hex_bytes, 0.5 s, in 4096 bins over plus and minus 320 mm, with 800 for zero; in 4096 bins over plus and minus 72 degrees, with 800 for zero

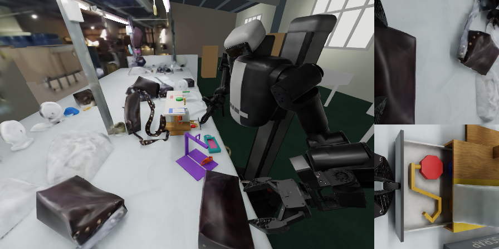R 121 635 1076, -56 83 -4, -7 -1 100, 10. L 175 453 251, -80 57 18, 21 -3 98, 92. Camera 662, 0 52 86, 100 1 0

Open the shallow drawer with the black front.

7798027A5800800800FFF800800800800800800000
